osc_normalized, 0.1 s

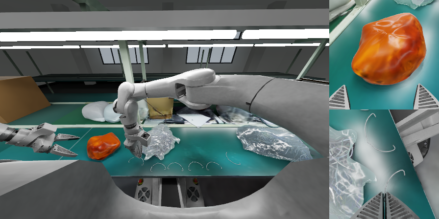R 101 181 64, 1 -1 -100, -91 41 -2, 2. L 146 582 98, 41 -41 -82, -85 -50 -18, 119. Base. Camera -245 25 580, 87 0 -49, 0 -100 -1

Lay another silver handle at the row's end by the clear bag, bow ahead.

[0.006, 0.002, -0.038, 0.000, -0.006, 0.003, 1.00, 0.000, 0.000, 0.000, 0.000, 0.000, 0.000, -0.98, 0.000, 0.000, 0.000]
